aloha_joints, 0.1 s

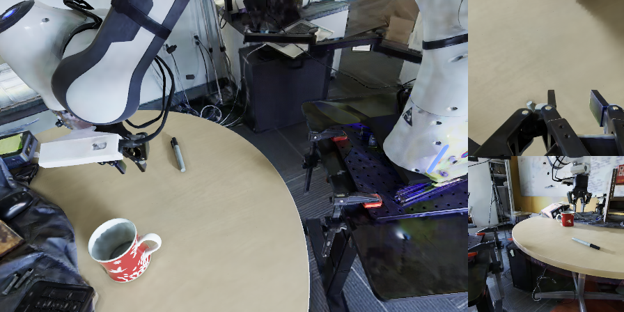R joints 12 37 -12 -98 -1 128 98, 646 -7 127, -9 -13 -99, 99 -12 -8, 42. Camera 420 452 576, 1 -71 -71, -99 9 -10
[0.206, 0.641, -0.206, -1.716, -0.014, 2.233, 1.705, 0.48]

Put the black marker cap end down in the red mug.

[0.209, 0.522, -0.235, -1.933, -0.101, 2.382, 1.612, 0.48]
